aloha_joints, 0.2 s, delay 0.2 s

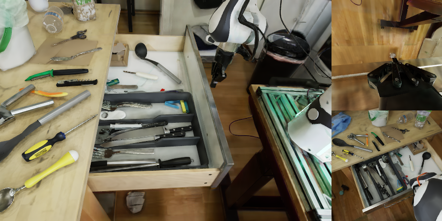R joints -58 24 8 -148 34 166 -88, 263 -292 92, 11 17 -98, -9 98 17, 0. Camera 501 367 666, -4 -65 -76, -100 -1 6
[-1.004, 0.413, 0.144, -2.585, 0.591, 2.890, -1.534, 0.00]

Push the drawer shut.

[-1.004, 0.430, 0.142, -2.556, 0.601, 2.889, -1.537, 0.01]
